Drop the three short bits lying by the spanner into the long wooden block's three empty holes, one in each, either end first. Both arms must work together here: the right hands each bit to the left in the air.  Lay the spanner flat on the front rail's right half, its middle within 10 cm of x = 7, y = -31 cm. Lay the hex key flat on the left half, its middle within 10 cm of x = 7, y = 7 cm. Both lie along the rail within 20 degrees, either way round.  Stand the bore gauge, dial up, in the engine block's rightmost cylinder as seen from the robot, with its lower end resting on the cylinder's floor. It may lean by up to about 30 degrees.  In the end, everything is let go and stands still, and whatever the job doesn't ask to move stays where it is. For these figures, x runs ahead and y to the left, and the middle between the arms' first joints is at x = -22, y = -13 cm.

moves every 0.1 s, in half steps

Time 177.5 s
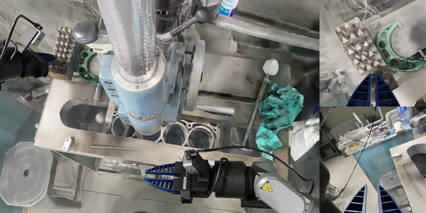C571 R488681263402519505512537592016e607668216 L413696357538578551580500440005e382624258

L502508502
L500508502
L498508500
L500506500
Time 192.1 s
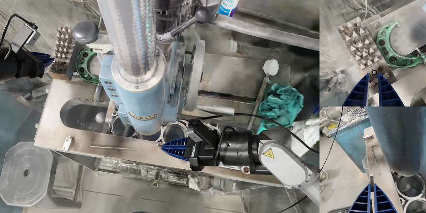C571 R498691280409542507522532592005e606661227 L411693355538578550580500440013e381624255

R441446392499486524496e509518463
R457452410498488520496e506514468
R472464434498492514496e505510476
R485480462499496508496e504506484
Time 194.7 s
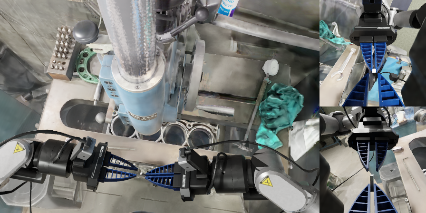C571 R489681263404529499510536593005e607664221 L482678265598510483488463408013e370673229

hold
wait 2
L504500499
L510500497
L514502498
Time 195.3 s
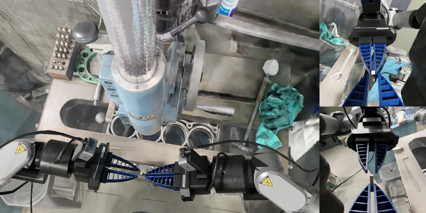C571 R489681263404529499510536593005e607664221 L484678264598510482487463408013e370673229

L516502498
L516502498
L514500498
L508500499500498500487
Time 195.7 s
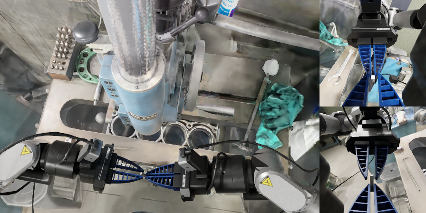C571 R489681262404529499510536593005e607664221 L487678264598510482487463408009e371674231

L502500500500498500487
L500500500500500500495
L500500500500500500495
L500500500500500500495
R500500502500500500514
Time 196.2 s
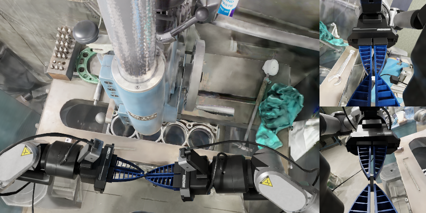C571 R489681262404529499510536593005e607664221 L487678264598510483487463408005e371674231

R500500502500500500512
R500500500500500500508
hold
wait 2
L496496501
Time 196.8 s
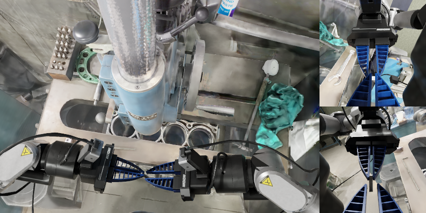C571 R489681263404529499510536593016e607664221 L487678264598510483487463408005e371674231

L493494505
L491492505
L493494505
L493496505
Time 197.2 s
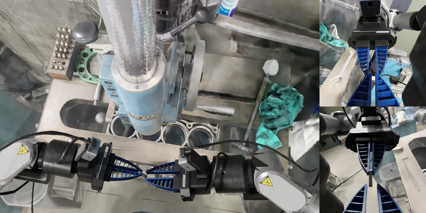C571 R489681263404529499510536593016e607664221 L486677265598509483487463408005e370673231

L493496505
L491496505
L494496503
L494498503
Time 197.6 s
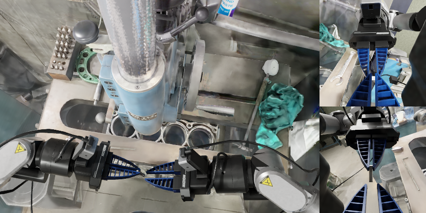C571 R489681263404529499510536593016e607664221 L484676265598509483487463408005e370673231

L494498503
L493496505
L495496505
L496498503
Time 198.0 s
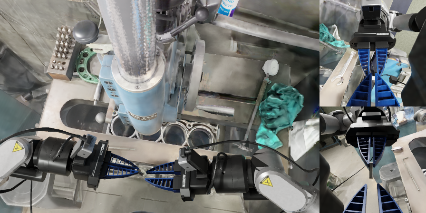C571 R489681263404529499510536593016e607664221 L484675266598509483487463408005e370672230

L494496503
L494496503
L494496503
L494498503
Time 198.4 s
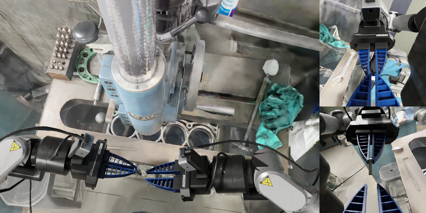C571 R489681263404529499510536593016e607664221 L483674266598509483487463408005e370672230

L495498505
L498498504
hold
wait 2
L492508513497496506495e496490500
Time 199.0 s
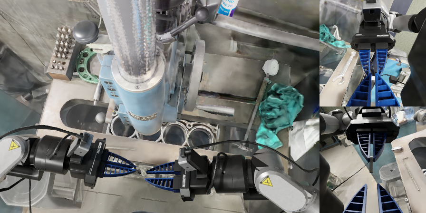C571 R489681263404529499510536593016e607664221 L482674267598510483488463408005e369670230

L472530549494484515495e491470495
L438558593493470527495e483446488
L399578628491458541495e481422488
L364584650492450551495e485402494
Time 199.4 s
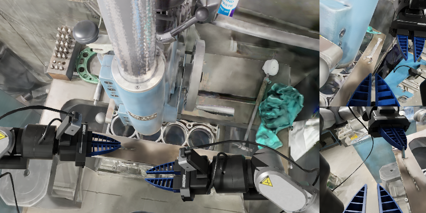C571 R489681263404529499510536593016e607664221 L470684283596527500512458410005e367661229

L335576661493446556495e491388505
L319558661497446558495e503382521
L321536655501452557495e517386538
L342514648503460553495e531398558
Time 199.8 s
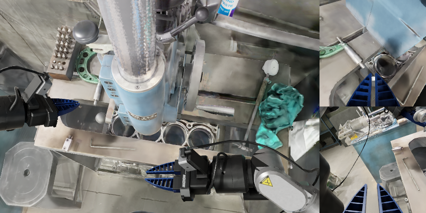C571 R489681263404529499510536593016e607664221 L431695321568565535563474427005e368636235

L374498639506468547495e539418571
L413488628507476539495e545440576
L450490613506482529495e547460576
L476494594507488521495e542476566
